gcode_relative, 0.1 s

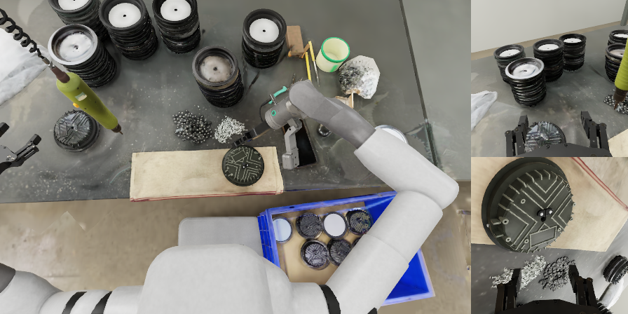R 408 -74 78, -14 54 -83, -48 70 53, 63. L 365 446 270, 91 -34 -24, -35 -94 -1, 72. Camera 148 -7 856, 26 -5 -96, -2 -100 5

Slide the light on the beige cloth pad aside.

T1 G91 G1 X0.8 Y12.9 Z-3.4 A-4.2 B-2.4 C4.0 S56.4
